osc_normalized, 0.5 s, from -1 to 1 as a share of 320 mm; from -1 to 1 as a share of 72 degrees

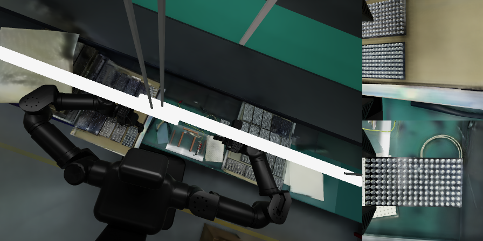R 322 -394 95, 15 9 -98, -1 -100 -10, 68. L 241 174 109, -27 3 -96, -12 -99 0, 100. Camera 131 -57 1177, 22 -5 -97, 24 -96 11

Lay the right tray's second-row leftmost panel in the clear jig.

[0.013, 0.472, 0.029, 0.064, -0.044, 0.029, 0.03, 0.000, 0.000, 0.000, 0.000, 0.000, 0.000, -0.86]
